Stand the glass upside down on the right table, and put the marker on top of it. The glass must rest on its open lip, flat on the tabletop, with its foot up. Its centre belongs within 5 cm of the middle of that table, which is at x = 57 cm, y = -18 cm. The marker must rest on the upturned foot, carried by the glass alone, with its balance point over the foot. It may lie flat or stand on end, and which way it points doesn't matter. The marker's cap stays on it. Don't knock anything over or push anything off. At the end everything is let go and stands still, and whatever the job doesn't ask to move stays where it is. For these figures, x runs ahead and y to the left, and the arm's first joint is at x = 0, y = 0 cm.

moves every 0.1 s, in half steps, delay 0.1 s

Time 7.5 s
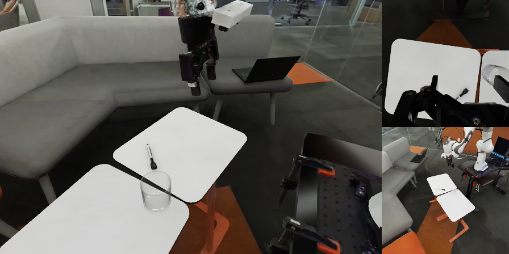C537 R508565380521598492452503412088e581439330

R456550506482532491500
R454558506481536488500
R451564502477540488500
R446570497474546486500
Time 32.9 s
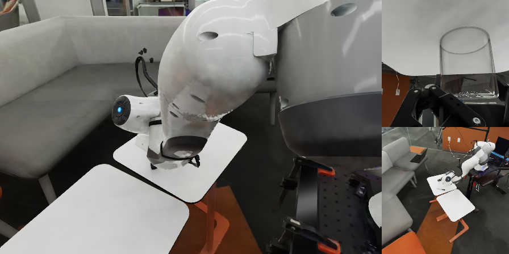C537 R500624416545564562421496561079e528508302

R500510493
R500510493
R501510494
R501510494
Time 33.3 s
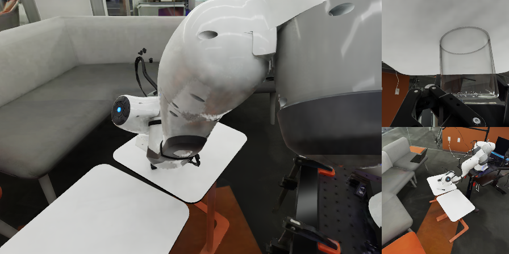C537 R500624416546564562421498561079e528508302

R501510494
R499500494499502502514
R496492495502502501510
R490482486502502501510
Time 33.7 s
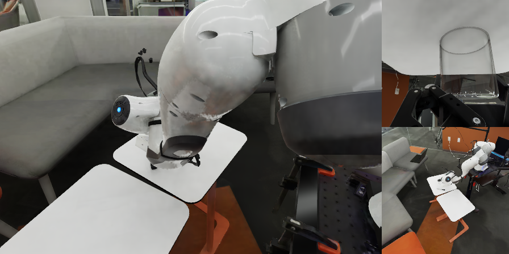C537 R500624416546564562421498561082e528508302

R483472478
R474454467
R468440454
R468432454495494504500
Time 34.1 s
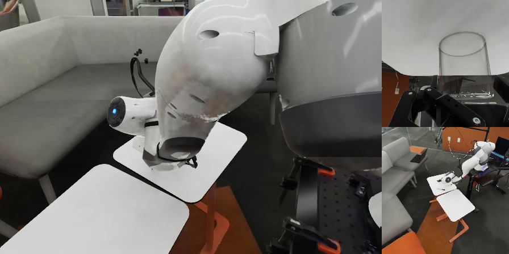C537 R498623413546564562420499560088e528507302

R473428457487488506500
R478428463478478505500
R482430465471472505500
R480438464465466507500
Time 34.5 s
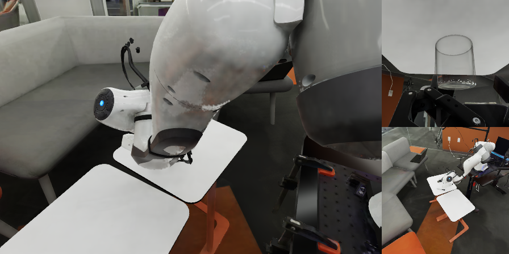C537 R490617408540568561416501554088e529500299

R479446458460464508500
R477460455458464507500
R475466456457464508500
R471474460457462508500
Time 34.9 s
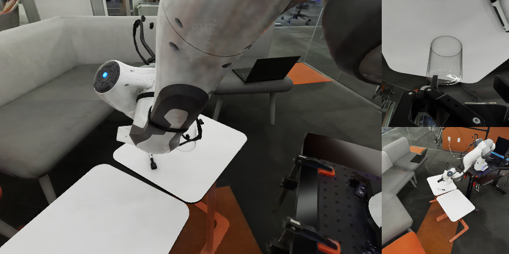C537 R483611404528580554407508536088e532487304

R470480462457462508500
R469486466460462508460
R470492469460462508460
R471500470461462509460
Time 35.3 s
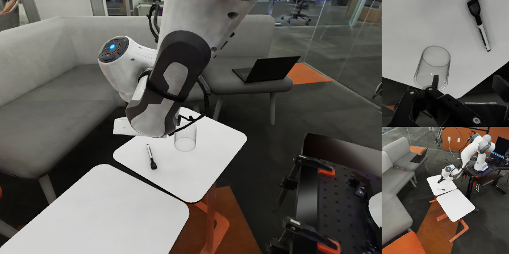C537 R477611400517590540402511516075e535478315

R469506474461462509463
R469514478461462509473
R470520481461462509483
R475528484464464508494
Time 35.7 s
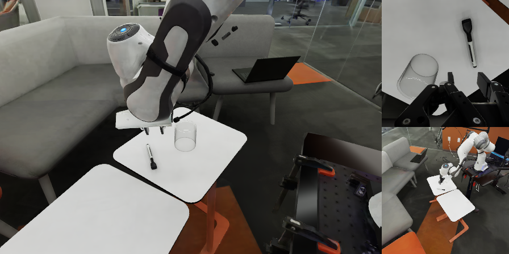C537 R473613397509596526401510497040e538474327

R482530487470468507500
R488530485473474505500
R493530484479478503500
R498532485483482501500
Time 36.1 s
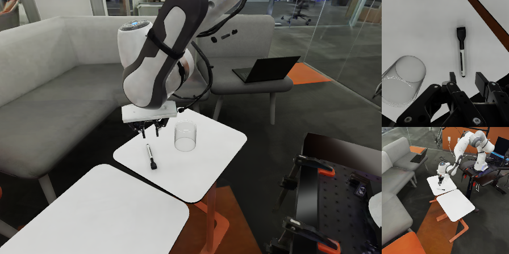C537 R469616397502599512402504480038e541475339

R500534486484484499500
R501536487484486499500
R503536488486488500500
R505534489487490499500
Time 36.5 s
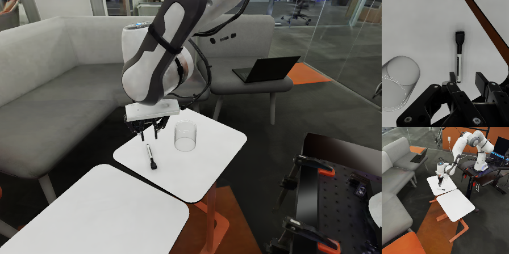C537 R468618396499600504404500470038e543477344

R506528490491492499500
R505522489495496497500
R506518487
R507516485
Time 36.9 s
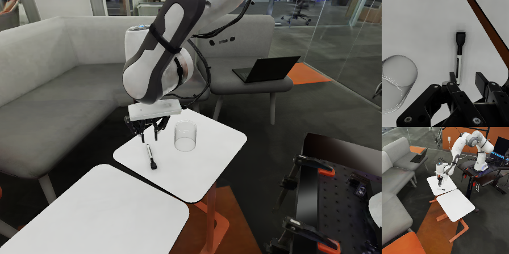C537 R468620397499600501405499468038e543478347

R507516485
R509516486
R506514490
R504510493
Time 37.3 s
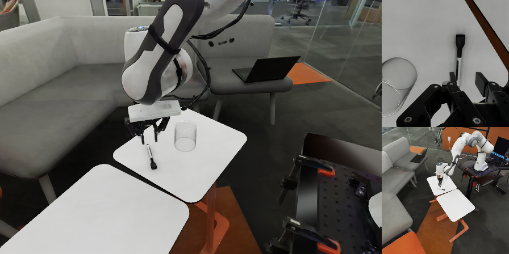C537 R468621395500600500405500468038e543479347

R503506499
R502500504
R501498506
R502498504
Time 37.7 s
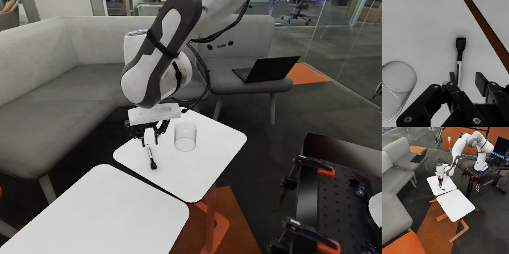C537 R468622395500600500405500467038e542480346

hold
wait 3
R498528503
R496558510499502502500
R495556511
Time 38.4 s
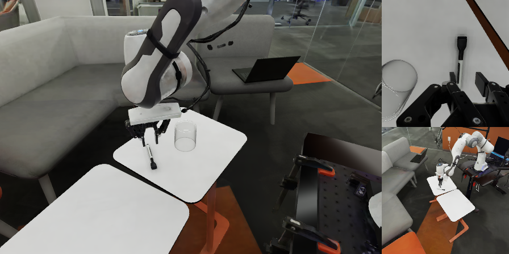C537 R469623395501600500405501468038e542481346

R493566512
R490566512
R488556511
R486546510
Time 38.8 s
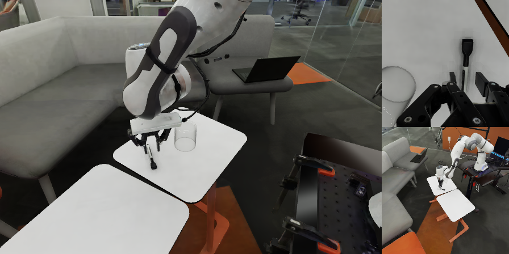C537 R470632395502600499405502468038e540487347

R486532510
R486520510
R487510509
R487506509
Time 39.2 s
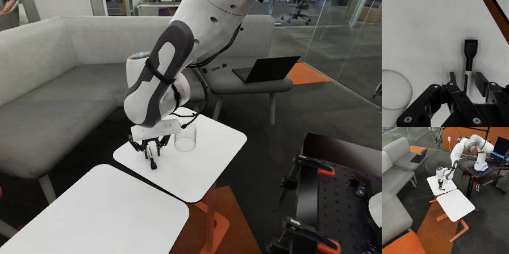C537 R469637395503600500405502468038e538491348

R489504507
R490504508
R491504506
R492504505
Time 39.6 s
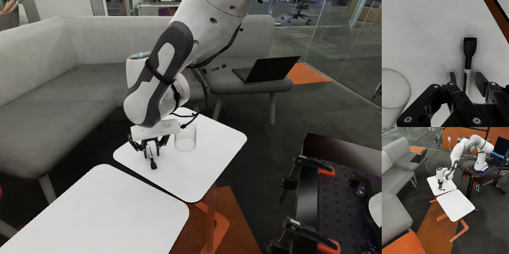C537 R469637396502600500405502468038e538491348

R494504501499502502462
R496502500499500502462
R497500498500500500466
R499500497500500500476
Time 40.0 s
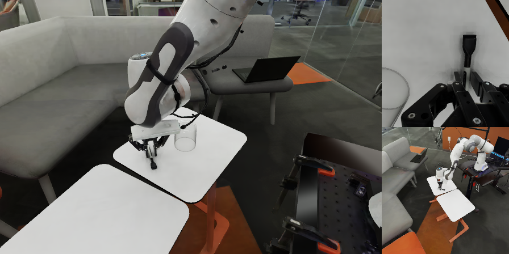C537 R468637397500600500405500469019e539492349

R501498498500500500487
R500500500500500500491
R502500501501500498491
R502500501501500498491
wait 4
R503478502
R503458502
R516422508
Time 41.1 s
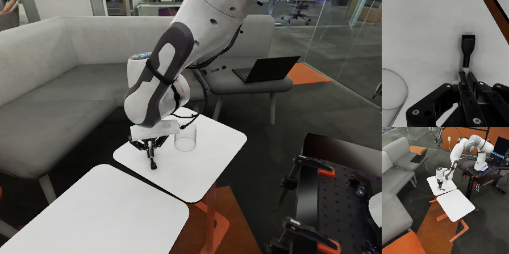C537 R468637396500600500405499469010e539491349

R529390514
R557372519
R581366522
R605378528
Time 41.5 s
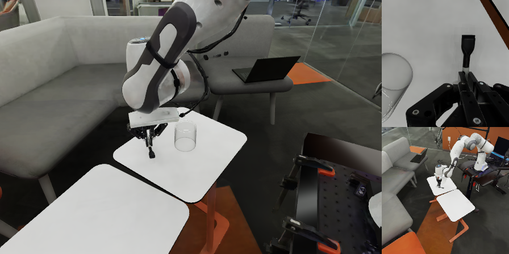C537 R467626401498600502405499469010e541485349

R620392530496498495491
R625416531496498495491
R622438527496498495491
R607454518495498497491
